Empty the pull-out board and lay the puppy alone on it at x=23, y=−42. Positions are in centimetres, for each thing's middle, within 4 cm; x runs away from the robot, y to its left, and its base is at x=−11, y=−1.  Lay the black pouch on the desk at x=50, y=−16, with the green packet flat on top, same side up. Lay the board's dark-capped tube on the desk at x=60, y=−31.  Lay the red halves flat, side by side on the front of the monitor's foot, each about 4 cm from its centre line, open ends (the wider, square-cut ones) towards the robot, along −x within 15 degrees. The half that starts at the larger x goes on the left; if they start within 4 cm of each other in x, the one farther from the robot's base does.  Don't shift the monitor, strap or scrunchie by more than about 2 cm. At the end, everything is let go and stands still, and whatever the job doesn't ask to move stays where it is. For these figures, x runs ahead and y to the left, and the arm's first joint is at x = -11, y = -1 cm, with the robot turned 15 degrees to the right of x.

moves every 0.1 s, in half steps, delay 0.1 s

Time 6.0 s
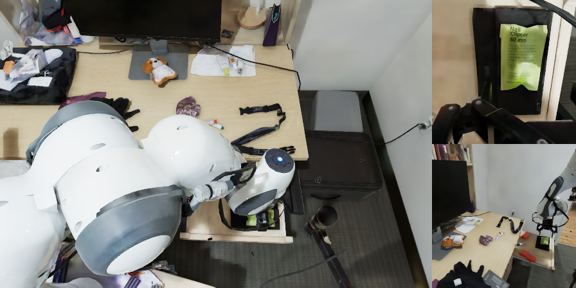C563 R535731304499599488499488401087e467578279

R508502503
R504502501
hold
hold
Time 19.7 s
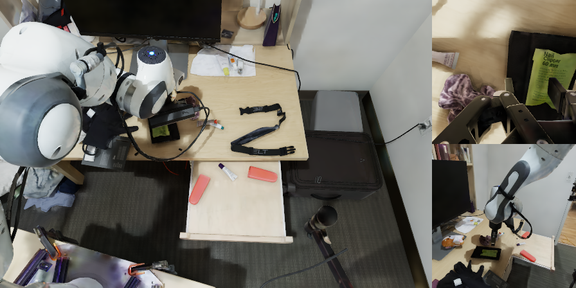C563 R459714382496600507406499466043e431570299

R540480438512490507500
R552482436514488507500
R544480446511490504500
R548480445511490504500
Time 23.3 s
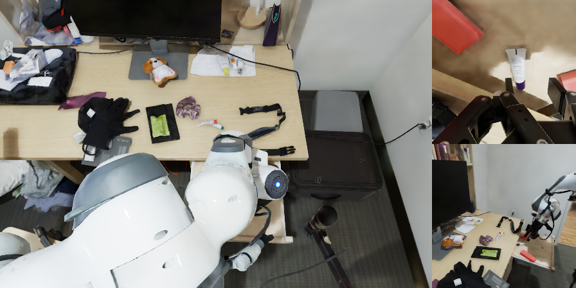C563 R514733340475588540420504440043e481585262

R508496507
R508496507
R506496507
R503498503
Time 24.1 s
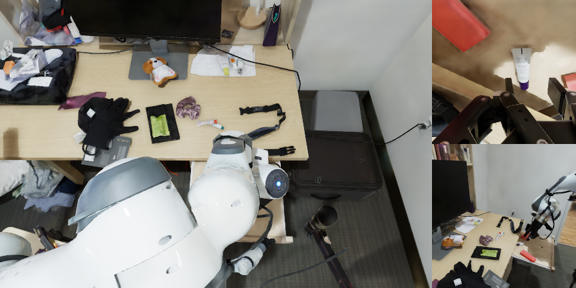C563 R515733341476588540421506439043e482586262

hold
hold
hold
hold
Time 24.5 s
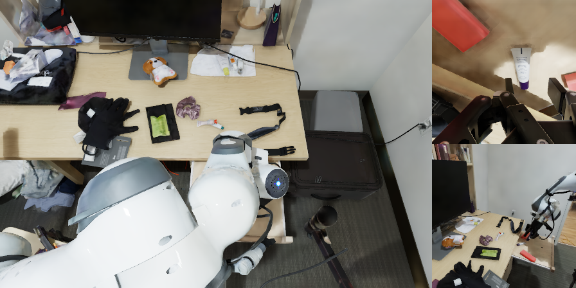C563 R515733341476588540421506439043e482586262

R492520510500504500500
R485540518500506500500
R482554525
R481562529
R485556529
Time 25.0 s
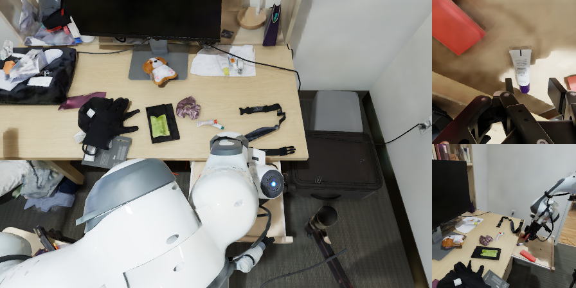C563 R513737343476588541420506441043e483589262

R492548527
R497534518
R501526513
R504516508
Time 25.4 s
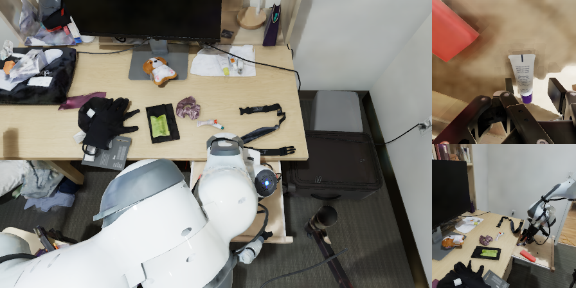C563 R511743346476588541419505441043e485595265

R505510504
R503506503
R502504501
hold
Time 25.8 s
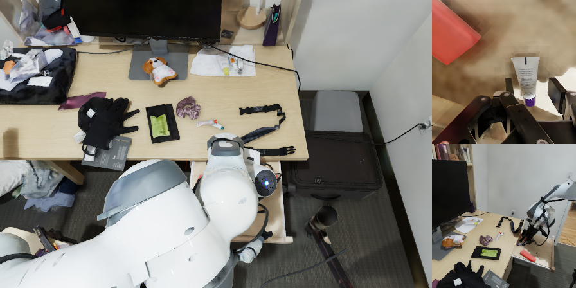C563 R511745347476588541419506442043e485596265

R501504498
R501502498500500500460
R501500498500502500460
R501500498500502500460
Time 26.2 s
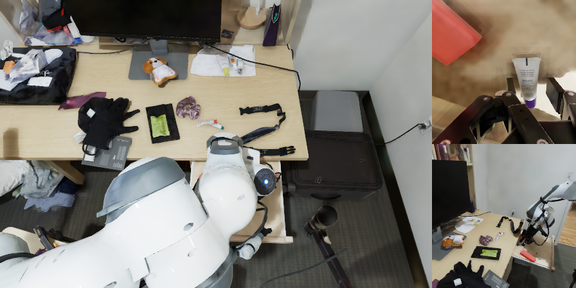C563 R511745347477588541419506441035e485596266

R501500498500502500470
R498500499500502500480
R498498499500500500484
R498498499500500500484
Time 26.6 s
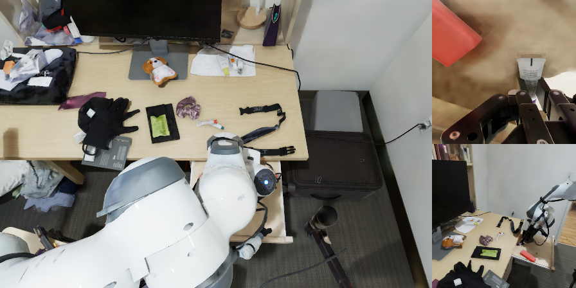C563 R511745347477588541419506442016e485596266

R498498499500500500484
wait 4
R503480491
R509462482
R516432468
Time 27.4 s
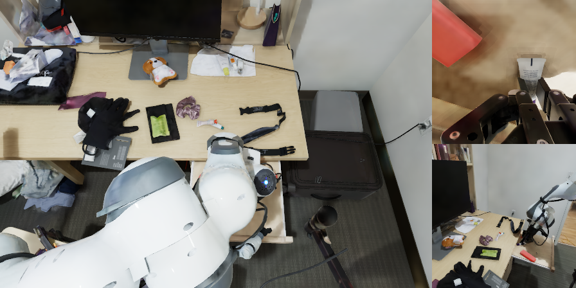C563 R512745347477588541419506442016e485596266

R519404454
R519380439
R513364430500496504490
R500392442500496506490
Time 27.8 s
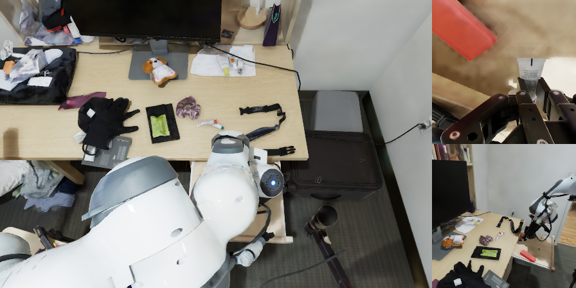C563 R517735343480589541418508443016e483589263

R488426457500496506490
R476460474500496506490
R471482485500496506490
R474488490500496506490
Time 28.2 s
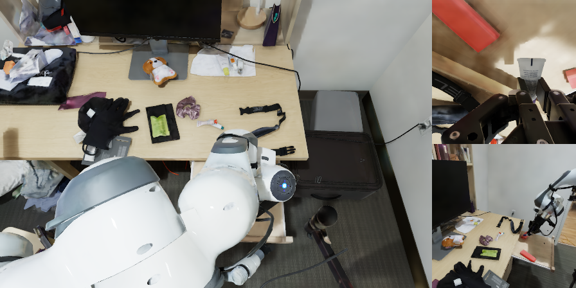C563 R519725338480589541418508443016e479580259

R480488490500496504490
R488486491
R494486493
R498490495
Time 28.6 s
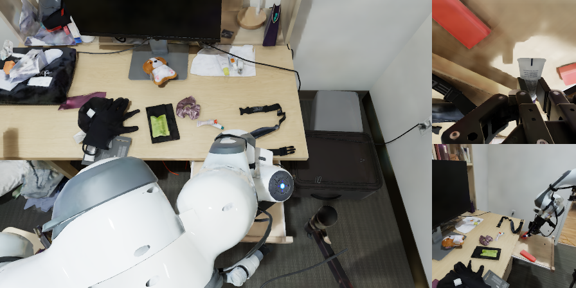C563 R517725337477588541419506442016e479579259

R499494497
hold
hold
R502504501
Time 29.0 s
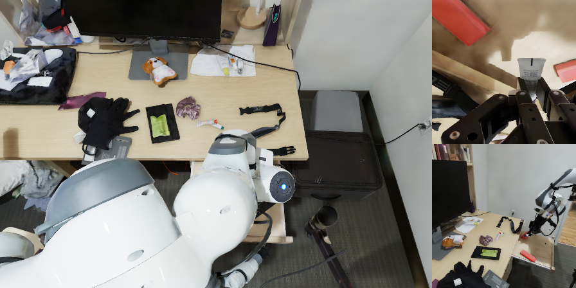C563 R516724337477588541419506442016e478578258

R502504501
R504504501
R502504501
R504504501
R502504501
R504504501
R493470530
R485438558499498502490
R478424582
R475422591
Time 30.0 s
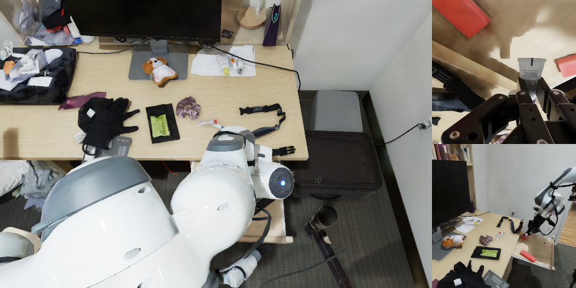C563 R515721340476588541420506440016e477577259

R475430591495500502490
R473450590495500502490
R475466589495500502490
R479480590495500502490
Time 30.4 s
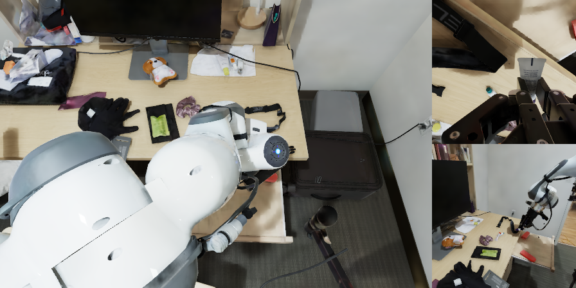C563 R510711354475588541421506439016e472573264

R481492591494502504490
R482498596494502504490
R483506598
R483512603
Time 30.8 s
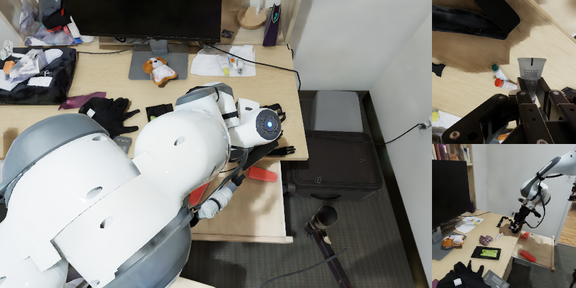C563 R505707367474588539422504438016e469573271

R485516603497502503490
R484518605
R486518606497500503490
R486516608
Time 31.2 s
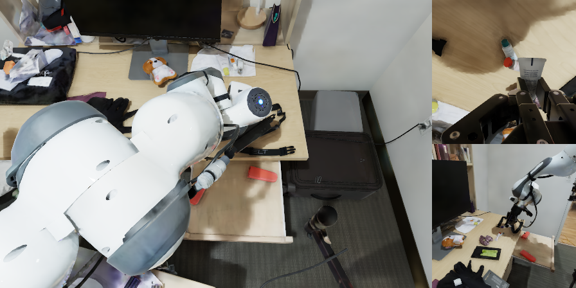C563 R500707381473588538423503437016e468577278

R486516608497502503490
R486518608497502503490
R485520610
R485522610497502503490
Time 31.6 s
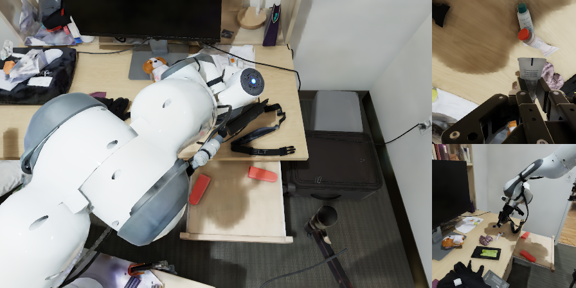C563 R496707395471588537423502436016e466583286

R486530608497502503490
R488538608497502503490
R488544607497502503490
R496540580
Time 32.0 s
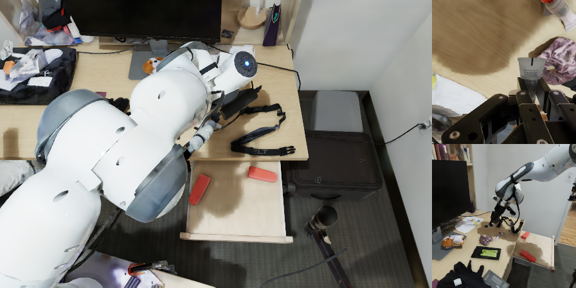C563 R491708408470588536424501435016e464591294

R503556561
R507564543
R509568533
R508566531
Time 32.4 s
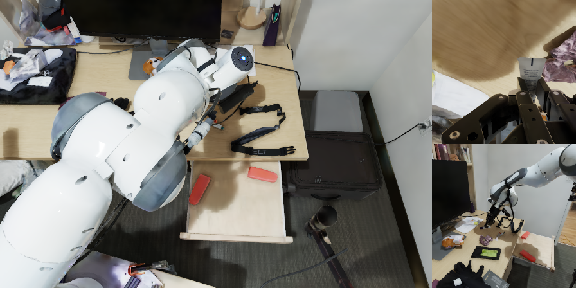C563 R490714416469588536425500434016e463599299

R507550526
R507542522
R508536518
R507534515
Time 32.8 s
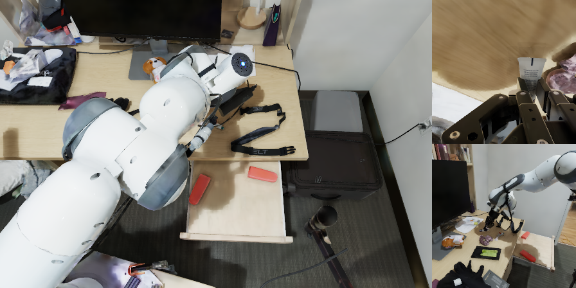C563 R490720417469588536424500434016e463606301

R506534513
R506532513
R504532512
R504534512
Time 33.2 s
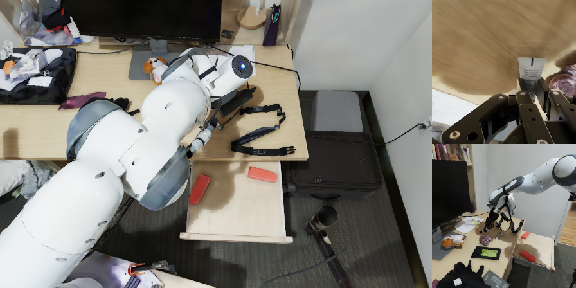C563 R490723418469588536424500435016e463608301

R505532510
R507526511
R507520511
R507516511
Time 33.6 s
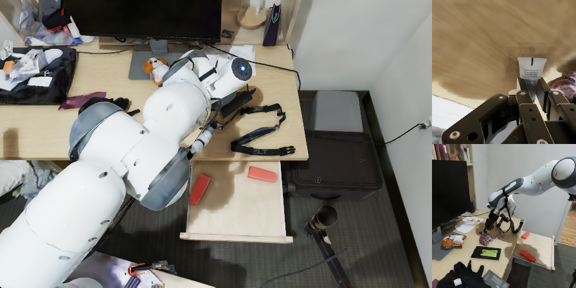C563 R490725418468588536424499435016e463610302

R505516510
R505516510
R503514510
R502512507498502499524
